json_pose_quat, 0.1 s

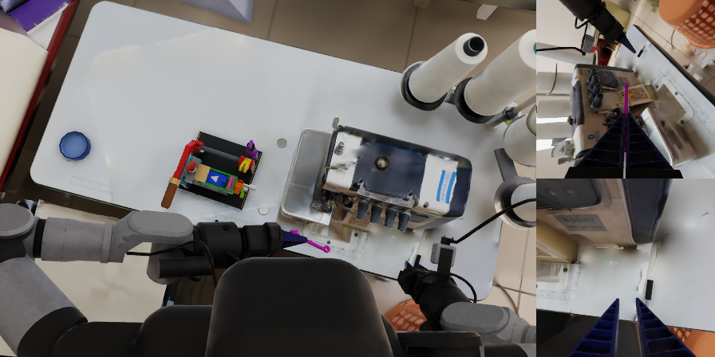R 143 -338 61, 51 5 -86, -16 -97 -15, 23. L 191 -72 194, 1 -89 -45, -30 42 -85, 5. Camera 145 -1 1159, 18 0 -98, 0 -100 0
{"right": {"position": [0.143, -0.338, 0.061], "rotation": [0.054, -0.959, 0.100, -0.258], "gripper": 0.023}, "left": {"position": [0.191, -0.072, 0.194], "rotation": [0.074, 0.133, -0.841, 0.520], "gripper": 0.005}}

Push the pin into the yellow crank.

{"right": {"position": [0.143, -0.345, 0.057], "rotation": [0.043, -0.955, 0.119, -0.267], "gripper": 0.024}, "left": {"position": [0.191, -0.073, 0.194], "gripper": 0.000}}
